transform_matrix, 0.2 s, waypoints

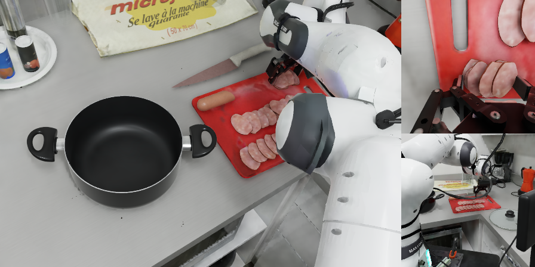R 788 -168 11, 10 5 -99, -42 91 0, 80. Camera 9 199 857, 57 -12 -81, -6 -99 10
matrix: -0.903 -0.418 0.102 0.788 -0.415 0.908 0.052 -0.168 -0.114 0.004 -0.993 0.011; gripper: 0.080

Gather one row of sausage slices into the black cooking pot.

matrix: -0.902 -0.418 0.103 0.788 -0.416 0.908 0.045 -0.169 -0.113 -0.002 -0.994 0.017; gripper: 0.062
